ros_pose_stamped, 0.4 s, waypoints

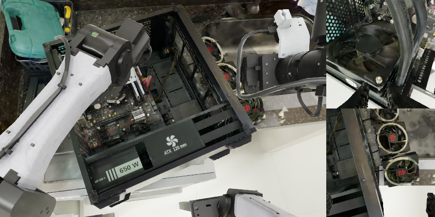R 271 -273 317, 48 -1 -88, -1 -100 0, 94. L 348 116 209, 37 46 -81, -84 -22 -50, 21. Camera 54 -1 725, 37 -11 -92, -14 -99 7
right_pose: {position: {x: 0.2708, y: -0.2731, z: 0.3168}, orientation: {x: 0.969, y: -0.004, z: 0.246, w: 0.003}}
right_gripper: {position: 0.0940}
left_pose: {position: {x: 0.3481, y: 0.1161, z: 0.2086}, orientation: {x: -0.781, y: 0.543, z: -0.021, w: 0.307}}
left_gripper: {position: 0.0214}

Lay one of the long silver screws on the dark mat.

right_pose: {position: {x: 0.2707, y: -0.2730, z: 0.3169}, orientation: {x: 0.969, y: -0.004, z: 0.246, w: 0.003}}
left_pose: {position: {x: 0.3548, y: 0.1277, z: 0.1895}, orientation: {x: -0.784, y: 0.540, z: -0.025, w: 0.305}}
left_gripper: {position: 0.0212}
